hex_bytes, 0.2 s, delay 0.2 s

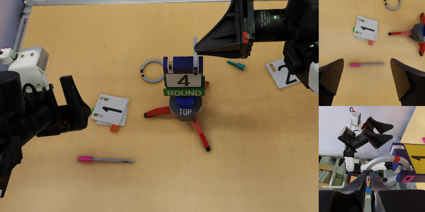R 20 543 378, -100 1 4, 1 99 13, 8. L -253 643 309, 17 66 74, 98 -22 -3, 83. Camera 854, -9 90 43, 99 10 0

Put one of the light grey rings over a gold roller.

8008008008127FE7EAFFF800800800800800800002
